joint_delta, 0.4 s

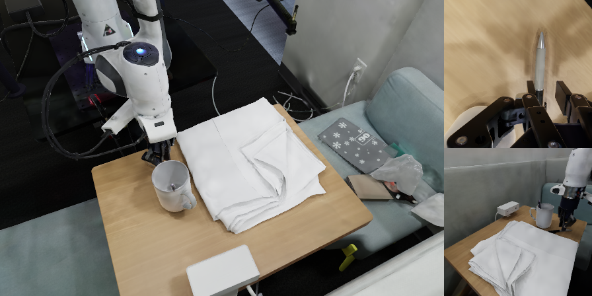R joints 7 33 -12 -150 -21 189 -19, 386 -18 36, 4 -5 -100, -59 81 -7, 29. Camera 882 -125 717, -52 32 -79, 52 85 0

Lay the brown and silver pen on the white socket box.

R502534499519502516503501
